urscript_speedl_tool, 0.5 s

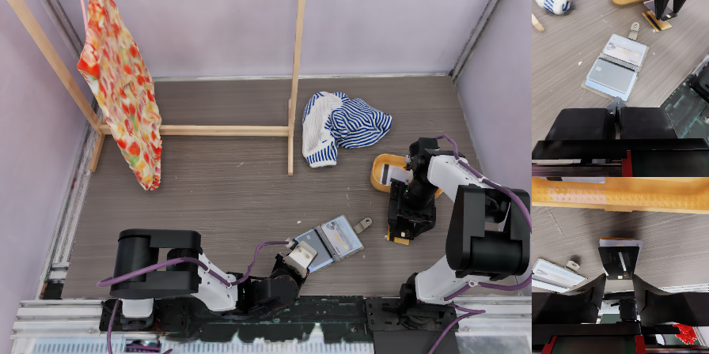R 320 925 377, 0 100 -2, 97 -1 -23, 53. L 67 941 284, 62 42 66, 74 -5 -67, 0. Camera 960, -2 87 50, 100 3 0

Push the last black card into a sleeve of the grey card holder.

speedl(in_tool([-0.001, -0.001, 0.005, 0.00, 0.00, 0.00]), a=5) # right
rq_move(110) # right
speedl(in_tool([0.000, 0.000, 0.000, 0.00, 0.00, 0.00]), a=5) # left
rq_move(255) # left
